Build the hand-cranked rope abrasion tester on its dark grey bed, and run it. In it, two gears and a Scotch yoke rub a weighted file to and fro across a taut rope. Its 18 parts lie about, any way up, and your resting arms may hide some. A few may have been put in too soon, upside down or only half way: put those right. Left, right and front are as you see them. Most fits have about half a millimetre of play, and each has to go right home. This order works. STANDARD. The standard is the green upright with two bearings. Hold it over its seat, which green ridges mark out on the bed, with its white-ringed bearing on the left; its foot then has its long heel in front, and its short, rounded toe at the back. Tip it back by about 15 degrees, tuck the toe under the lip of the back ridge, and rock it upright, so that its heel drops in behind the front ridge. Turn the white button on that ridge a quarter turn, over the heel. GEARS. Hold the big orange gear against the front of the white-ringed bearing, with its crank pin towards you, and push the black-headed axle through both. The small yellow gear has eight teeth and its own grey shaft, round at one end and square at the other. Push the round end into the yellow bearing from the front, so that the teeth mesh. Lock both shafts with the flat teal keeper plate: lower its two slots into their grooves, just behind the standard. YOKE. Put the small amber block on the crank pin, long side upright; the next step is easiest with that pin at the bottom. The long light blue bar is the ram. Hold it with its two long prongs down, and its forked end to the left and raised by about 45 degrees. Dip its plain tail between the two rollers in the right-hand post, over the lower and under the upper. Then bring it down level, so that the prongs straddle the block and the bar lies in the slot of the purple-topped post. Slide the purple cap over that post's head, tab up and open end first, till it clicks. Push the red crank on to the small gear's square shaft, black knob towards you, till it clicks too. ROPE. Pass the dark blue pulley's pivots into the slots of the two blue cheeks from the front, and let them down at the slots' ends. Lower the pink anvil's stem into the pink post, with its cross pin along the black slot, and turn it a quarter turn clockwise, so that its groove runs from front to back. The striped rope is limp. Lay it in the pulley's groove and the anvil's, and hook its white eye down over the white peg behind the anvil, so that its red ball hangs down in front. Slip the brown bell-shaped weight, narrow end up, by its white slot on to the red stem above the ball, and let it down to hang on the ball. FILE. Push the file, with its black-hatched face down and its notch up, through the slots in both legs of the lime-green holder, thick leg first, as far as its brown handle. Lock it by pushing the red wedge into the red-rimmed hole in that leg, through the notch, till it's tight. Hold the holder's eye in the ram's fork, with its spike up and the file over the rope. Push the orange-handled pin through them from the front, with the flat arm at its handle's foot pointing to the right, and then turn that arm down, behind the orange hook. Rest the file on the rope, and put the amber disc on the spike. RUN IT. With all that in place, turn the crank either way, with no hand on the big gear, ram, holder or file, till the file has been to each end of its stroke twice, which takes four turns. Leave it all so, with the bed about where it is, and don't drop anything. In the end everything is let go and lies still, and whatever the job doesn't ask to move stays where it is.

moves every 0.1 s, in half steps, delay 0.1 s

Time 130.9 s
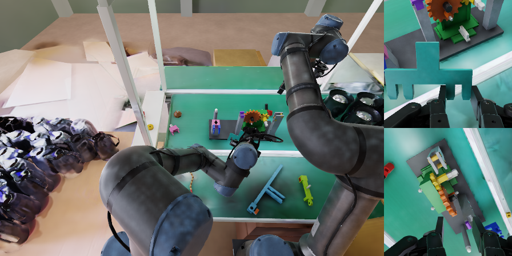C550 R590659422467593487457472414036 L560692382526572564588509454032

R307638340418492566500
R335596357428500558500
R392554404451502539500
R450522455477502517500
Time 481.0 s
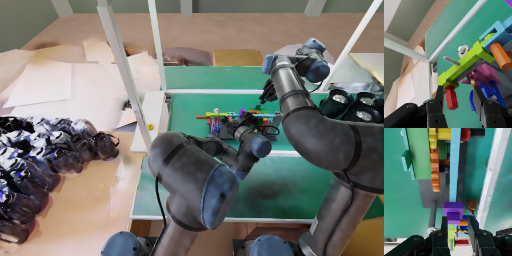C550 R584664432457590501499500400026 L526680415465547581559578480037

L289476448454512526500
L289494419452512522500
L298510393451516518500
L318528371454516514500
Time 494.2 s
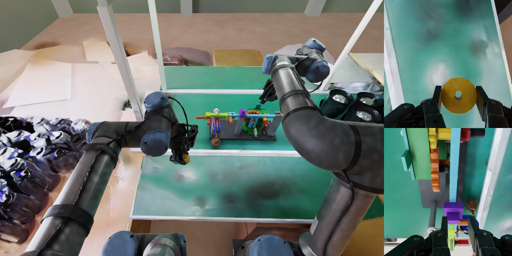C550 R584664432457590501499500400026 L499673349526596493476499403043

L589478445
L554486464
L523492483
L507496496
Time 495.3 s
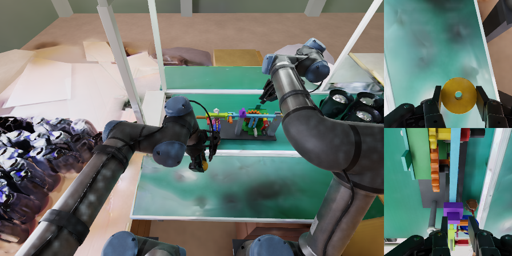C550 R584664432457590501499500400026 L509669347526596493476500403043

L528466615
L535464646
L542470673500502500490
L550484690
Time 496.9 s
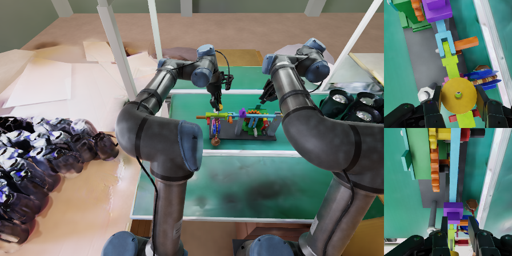C550 R584664432457590501499500400026 L532678434527596492472500404043

hold
L500504498
L500506498498502498490
L500508498
L500508500497500496490
L498504502
L498506500
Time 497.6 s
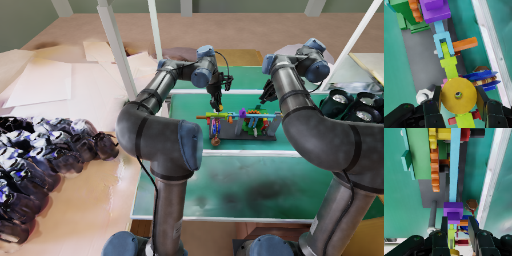C550 R584664432457590501499500400026 L533679434528596491471500404043

L498506500
L498506500
L498504500
L498506500
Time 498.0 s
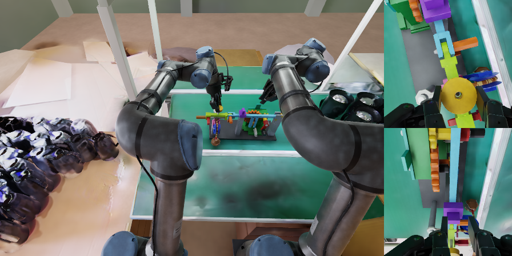C550 R584664432457590501499500400026 L533680434528596491471500404043

L498508500
L498506500
L498508500
L498506500
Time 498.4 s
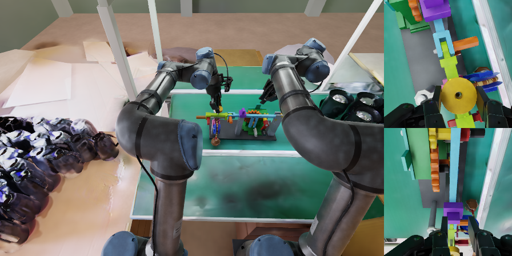C550 R584664432457590501499500400026 L533681434528596491471500404043

L498506502
L498506500
L498508500
L498508500
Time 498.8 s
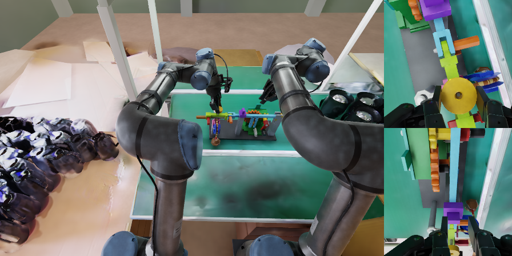C550 R584664432457590501499500400026 L533682434528596491471500404043

L498506500
L498506500
L498506500
L498506502
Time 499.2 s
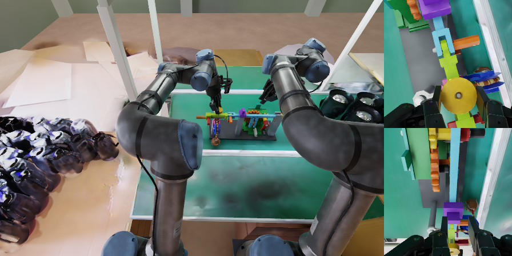C550 R584664432457590501499500400026 L533683434528596491471500404043

L498506500
L498508500
L498506500
L498506502
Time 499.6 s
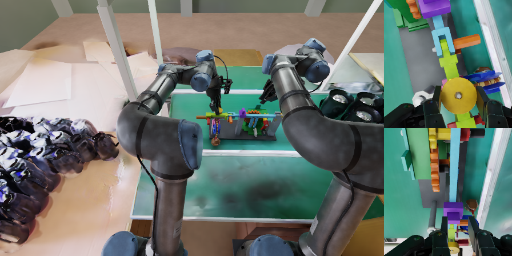C550 R584664432457590501499500400026 L533684434528596491471500404043

L498506500
L498508500
L498506500
L498506500
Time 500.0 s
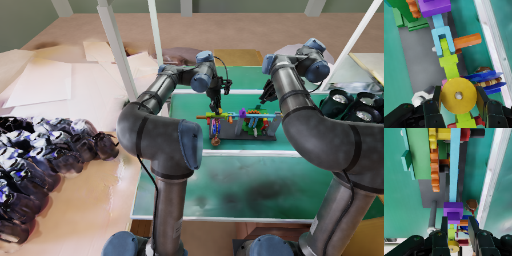C550 R584664432457590501499500400026 L533685434528596491471500404043

L498506500
L498508500
L498506502
L498508500
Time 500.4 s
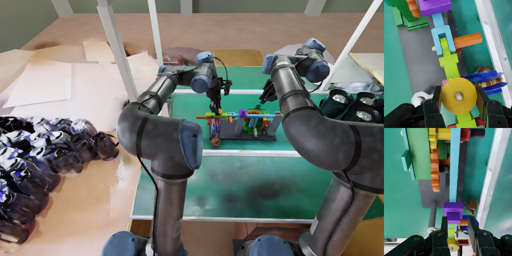C550 R584664432457590501499500400026 L533686434528596491471500404043

L498506500
L498506500
L498506500
L498508500
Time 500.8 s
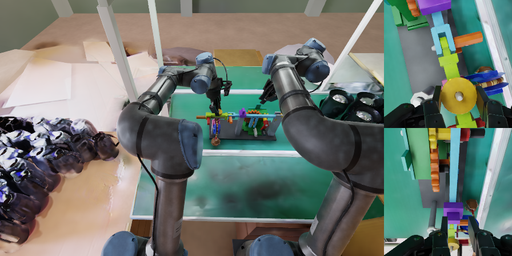C550 R584664432457590501499500400026 L533687434528596491471500404043

L498508500
L498506502
L498506500
L498506500
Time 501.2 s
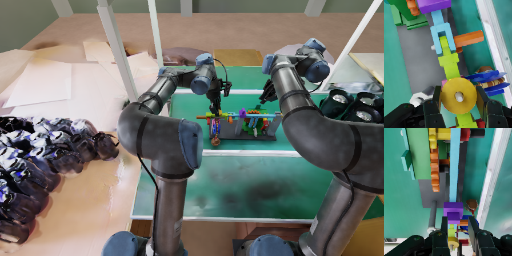C550 R584664432457590501499500400026 L533688434528596491471500404043

L498504500
hold
hold
hold
L500502500500500498522
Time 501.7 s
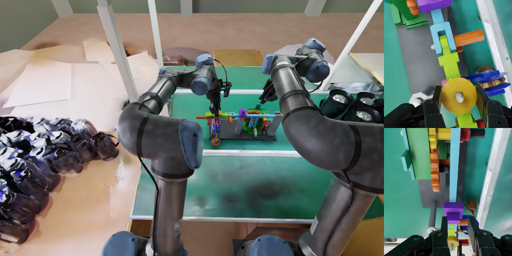C550 R584664432457590501499500400026 L533689434528596491471500404043

L500502500500500498522
L500500500500500498522
L500500500500500500515
hold
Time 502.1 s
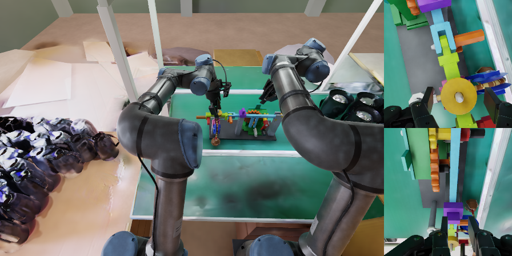C550 R584664432457590501499500400026 L533689434529595491471500404064

hold
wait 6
L494482501
L489464504
L481436506
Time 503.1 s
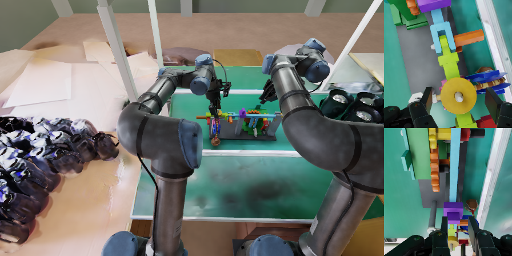C550 R584664432457590501499500400026 L531686434529595490471499404064

L477418509
L483440506
L493470504
L500496498
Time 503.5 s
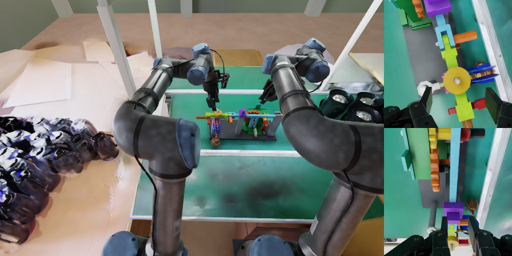C550 R584664432457590501499500400026 L529677435529595491471499404064

hold
hold
L500496500
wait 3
L503494495502496498500
L517480482502484489500
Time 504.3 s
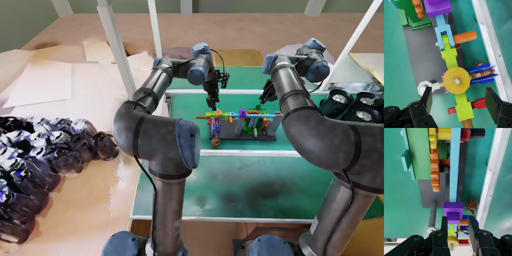C550 R584664432457590501499500400026 L529677435529595491472500404064

L533462462504470479500
L545444440504458469500
L550432418504452460500
L551426401499452455500
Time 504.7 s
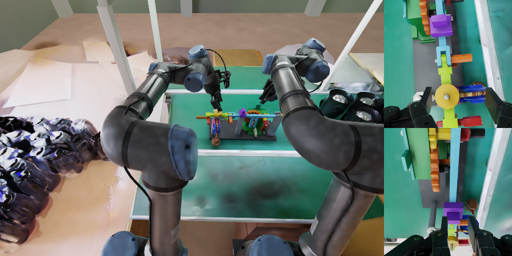C550 R584664432457590501499500400026 L537666423549587504499505400064

L547428392496456454500
L537436394493464458500
L527450406495474466500
L516470437495484477500
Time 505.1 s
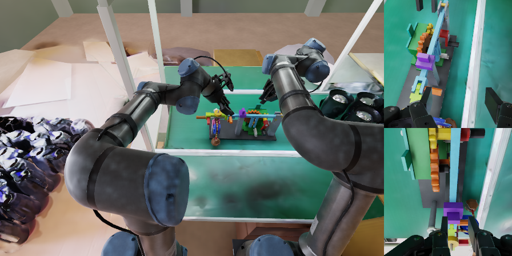C550 R584664432457590501499500400026 L544656406566574513520501402064

L506488470498494488500
L501498494
hold
hold
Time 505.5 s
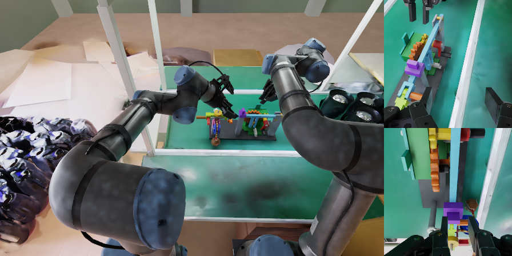C550 R584664432457590501499500400026 L545654403569571515522499402064

hold
R502506500502496502500
R507518496511490502500
R519536492521482502500
R527552482533474499500
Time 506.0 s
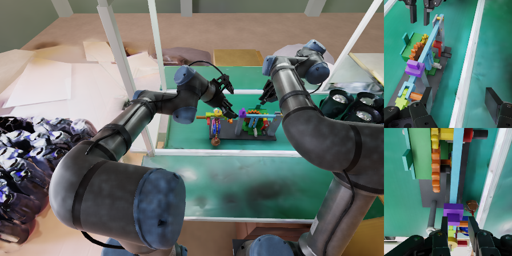C550 R585669431456590505506508401026 L545654403569571515522499402064

R532560475540466498500
R533566462546462495500
R533566454547460492500
R529564445547460490500
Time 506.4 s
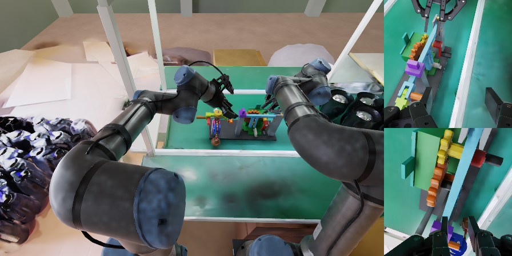C550 R590679425456588518526531409026 L545654403569571515522498402064

R525556444545462491500
R519546445539468490500
R515534454531476491500
R510520469519484492500
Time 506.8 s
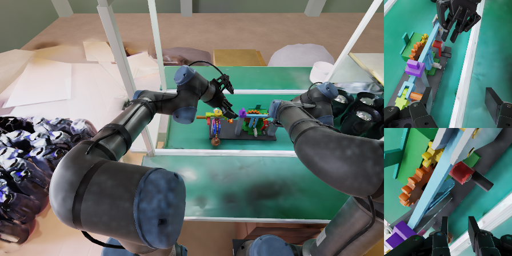C550 R594689415457585531548551428026 L545654403569571515522498402064

R505508487509492496500
R501500496
hold
hold
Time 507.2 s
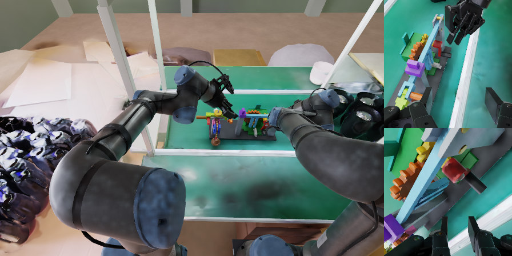C550 R594690414457584532550552430026 L545654403569571515522498402064

hold
R502502502504498499500
R507514505513488495500
R513530505528476488500
R519544504541466481500
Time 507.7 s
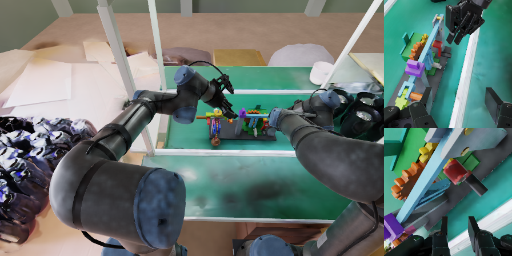C550 R596693415458582538559557442026 L545654403569571515522498402064

R520548500550460475500
R522546495553456471500
R518540490553456469500
R515532485549462469500
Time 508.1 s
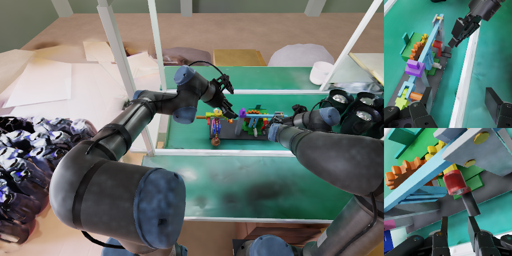C550 R599700414460575553580557480026 L545654403569571515522498402064

R511524483539470473500
R507516486525480481500
R503508493511490492500
R502504498
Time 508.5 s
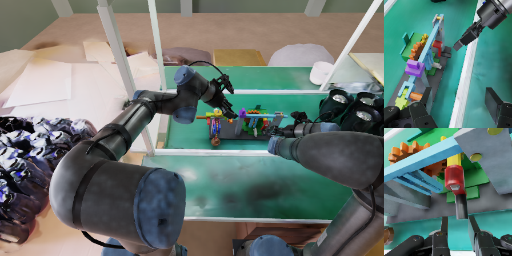C550 R601702412461571559587550498026 L545654403569571515522498402064

hold
hold
hold
hold
R499510506500502500511
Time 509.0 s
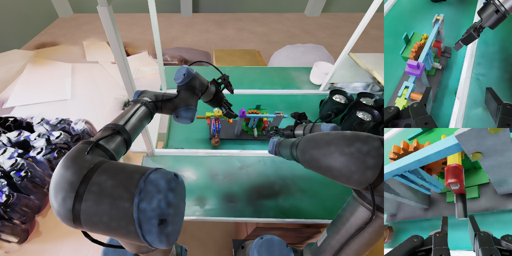C550 R601703411461571559587550498026 L545654403569571515522498402064

R497518513500502500511
R495522517500502500510
R495520515
R497516513
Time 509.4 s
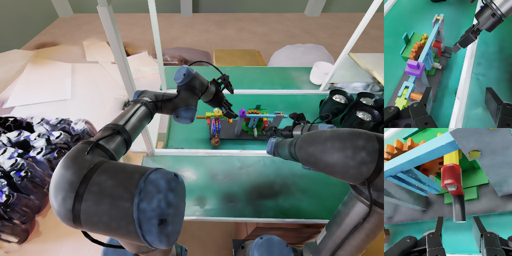C550 R600706414461571559587550497036 L545654403569571515522498402064

R496516511
R496514511
R494512511
R496510511
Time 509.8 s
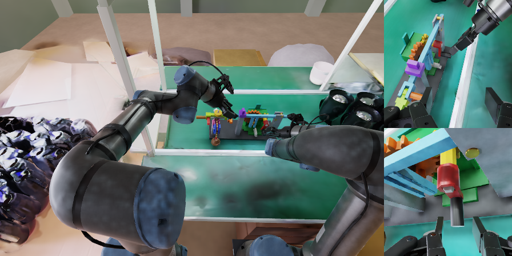C550 R600709416461571559587550497036 L545654403569571515522498402064

R496508509
R495508507
R493506508
R495506507
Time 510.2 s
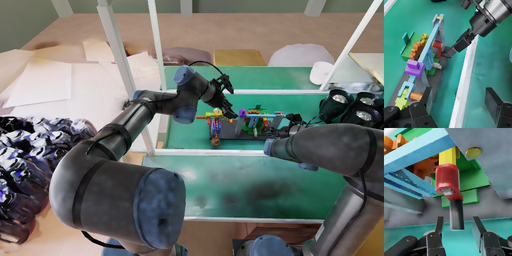C550 R599710417461571559587550497036 L545654403569571515522498402064

R495506507
R497506507
R497504505
R497502505
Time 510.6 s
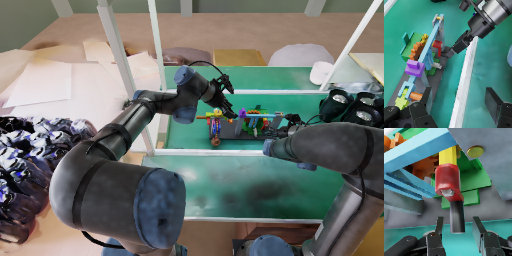C550 R599711418461571559587550497036 L545654403569571515522498402064

R497504505
R497504505
R497504505
R497502505
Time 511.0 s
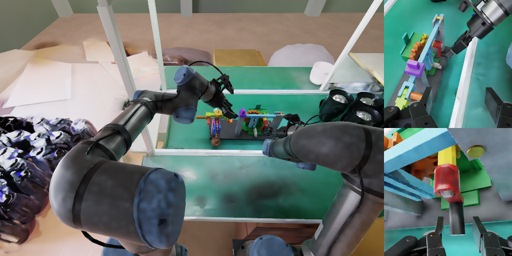C550 R598712418461571559587550497036 L545654403569571515522498402064

R497504505
R497504505
R495504505
R495504505
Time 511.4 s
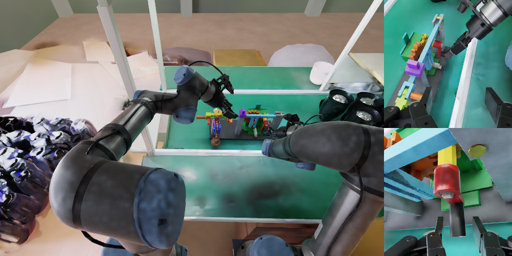C550 R598713419461571559587550497036 L545654403569571515522498402064

R497504505
R497504505
R499502504500500498464
R498500502500500498464
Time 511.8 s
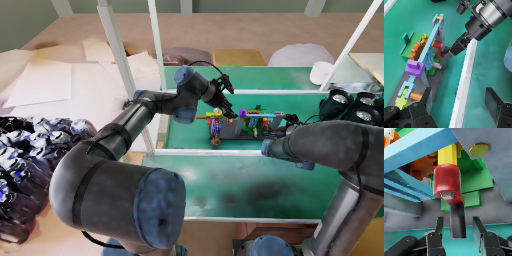C550 R597713419461571559587550497036 L545654403569571515522498402064

R498498502500500500464
R498496500500500500480
R498498500500500500481
R500500500500500500481
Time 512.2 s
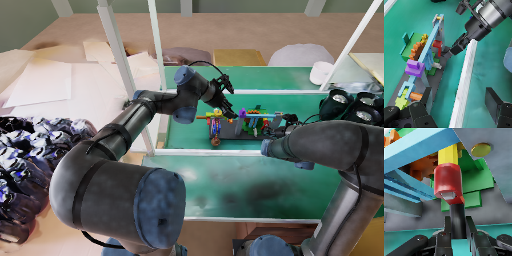C550 R597713419462571559587549497019 L545654403569571515522498402064

R500500500500500500481
hold
hold
hold
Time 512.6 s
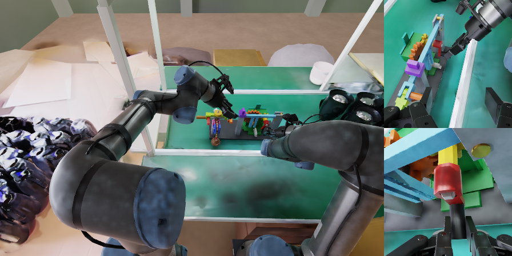C550 R597713419462571559587550497019 L545654403569571515522498402064

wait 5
R488494500
R478490501
R468488503
R470478502
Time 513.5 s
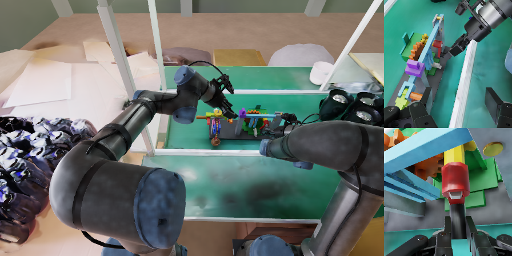C550 R594712419462571559587550497019 L545654403569571515522498402064

R468468503
R476456501
R482454502
R496450501
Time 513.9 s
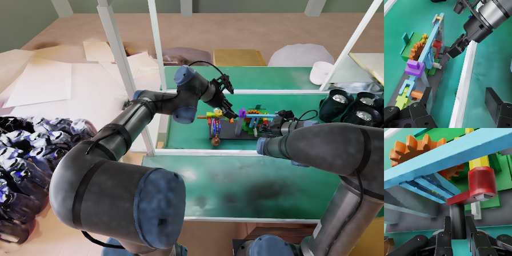C550 R590706419462571559587550497019 L545654403569571515522498402064

R502450502
R516452501
R525454501
R531466500
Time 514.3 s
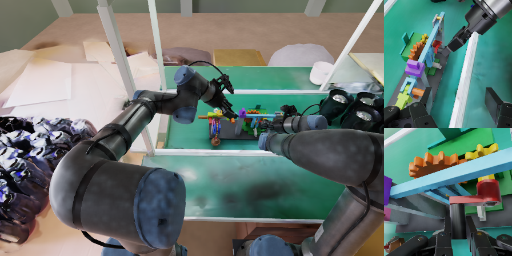C550 R592697419462571559587550496019 L545654403569571515522498402064

R531474500
R529482500
R521488502
R521494502
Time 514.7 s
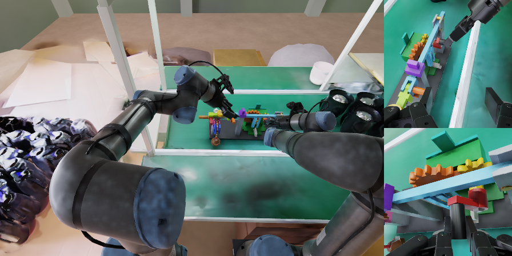C550 R597694419462571559587550496019 L545654403569571515522498402064

R525496501
R535498499
R533504499
R533510499
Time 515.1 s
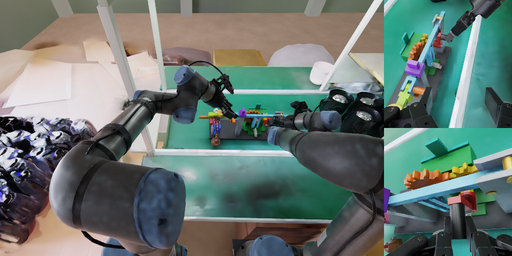C550 R602693419462571559587549497019 L545654403569571515522498402064

R531514500
R520510500
R518514500
R518520500
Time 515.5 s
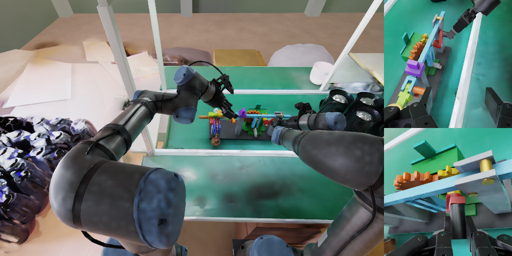C550 R605695419462571559587549497019 L545654403569571515522498402064

R524526499
R515518501
R511520502
R509524502
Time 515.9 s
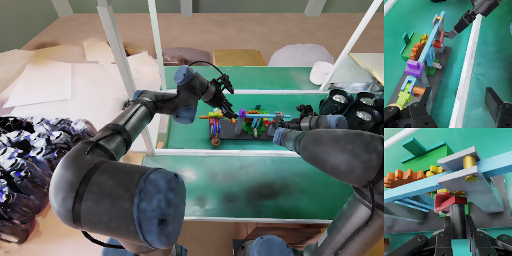C550 R609699419462571559587550497019 L545654403569571515522498402064

R510532500
R504532499
R500534500
R496536501
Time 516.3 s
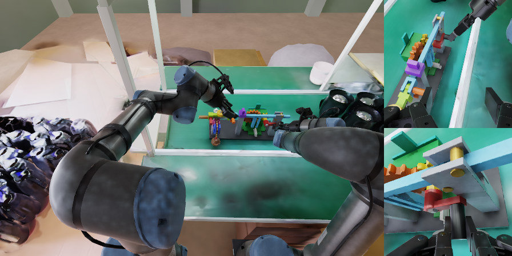C550 R610704419462571559587549497019 L545654403569571515522498402064

R496526501
R492522500
R486522501
R482530500
